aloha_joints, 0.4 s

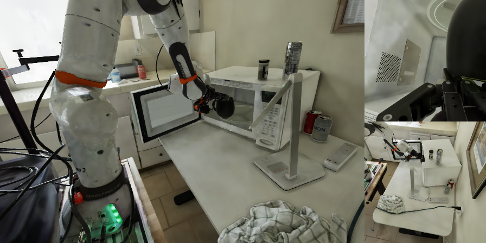R joints 16 24 13 -121 -124 134 131, 659 252 203, 90 -14 -40, 7 98 -19, 6. Camera 57 -472 518, 36 83 -42, 90 -43 -9
[0.283, 0.411, 0.233, -2.106, -2.162, 2.338, 2.287, 0.07]

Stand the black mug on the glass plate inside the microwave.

[0.263, 0.606, 0.221, -1.841, -2.185, 2.397, 2.213, 0.01]
